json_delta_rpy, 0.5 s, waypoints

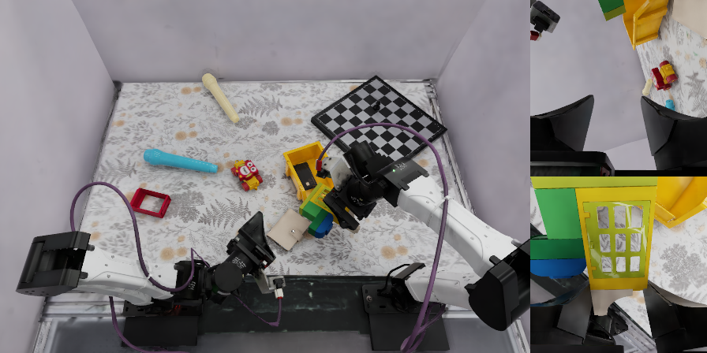R 186 -168 131, 20 30 -93, 78 -63 -4, 63. L 151 64 158, 77 -60 -21, -1 32 -95, 65. Camera -174 35 950, 50 1 -87, -1 -100 -1

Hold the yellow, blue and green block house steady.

{"right": {"position": {"x": 26.2, "y": 93.7, "z": 24.8}, "rotation": {"roll": 4.7, "pitch": -11.9, "yaw": 49.5}, "grip": 0.25}, "left": {"position": {"x": 0.3, "y": 9.0, "z": 17.4}, "rotation": {"roll": -3.0, "pitch": -4.0, "yaw": 3.8}, "grip": 0.69}}
